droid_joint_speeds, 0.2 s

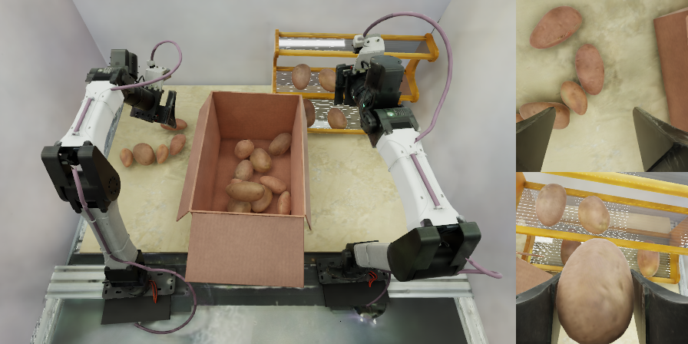R joints 2 75 75 -19 5 -6, 420 -303 322, 94 -5 -33, 0 -99 13, 61. L joints -3 117 113 -60 17 16, 460 244 165, 39 -31 -87, -41 -90 14, 81. Camera -122 -17 859, 48 -4 -88, -6 -100 1

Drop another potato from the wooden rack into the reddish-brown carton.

[1.02, 0.54, 1.05, -0.87, 0.90, 0.25, 0.78, -0.05, 0.18, -0.15, 0.21, -0.18, -0.13, 0.08]
